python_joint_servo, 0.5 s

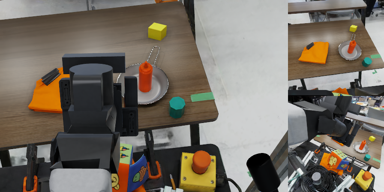R joints -6 80 70 -26 -2 -1, 395 -37 218, 81 -5 -59, -7 -100 0, 74. Camera 5 -72 819, 58 -6 -81, -10 -100 0
arm.servo_j([-0.107, 1.393, 1.228, -0.460, -0.034, -0.017])
arm.gripper.move(0.074)

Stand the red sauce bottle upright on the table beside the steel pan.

arm.servo_j([-0.177, 1.578, 1.152, -0.139, -0.055, -0.033])
